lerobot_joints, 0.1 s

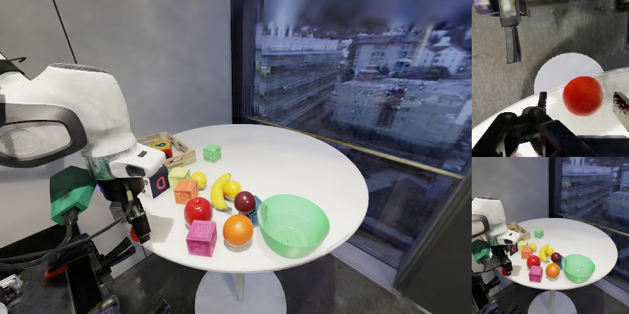R joints -5 -13 -1 -172 0 160 -1, 310 -35 35, 0 0 -100, 8 100 0, 69. Camera 255 -418 399, 60 63 -48, 72 -69 -1
{"j1.pos": -5.2, "j2.pos": -12.6, "j3.pos": -1.3, "j4.pos": -172.1, "j5.pos": 0.0, "j6.pos": 160.1, "j7.pos": -0.7, "grip.pos": 78}

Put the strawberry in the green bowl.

{"j1.pos": -4.6, "j2.pos": -8.7, "j3.pos": -1.4, "j4.pos": -171.9, "j5.pos": 1.0, "j6.pos": 163.5, "j7.pos": -0.7, "grip.pos": 33}
